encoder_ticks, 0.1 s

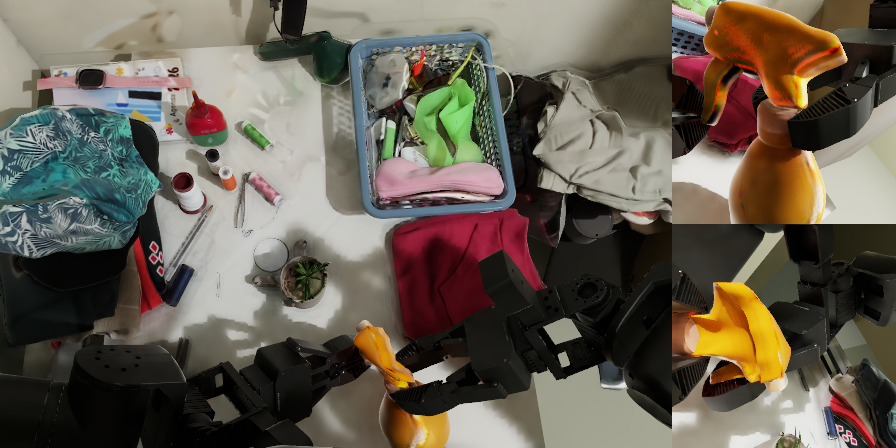R joints 8 -59 12 -139 -44 52 55, 195 -83 141, -25 83 -50, 86 -5 -51, 35. L joints 116 125 58 -136 2 20 21, 239 -46 91, 35 -85 -40, -75 -1 -66, 0. Camera 151 15 855, 32 -3 -95, -2 -100 3
2142,1380,2189,462,1544,2639,2673,35,3366,3471,2707,502,2075,2277,2282,0

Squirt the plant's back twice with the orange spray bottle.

2143,1381,2190,463,1546,2639,2671,20,3353,3424,2687,514,2053,2229,2268,0
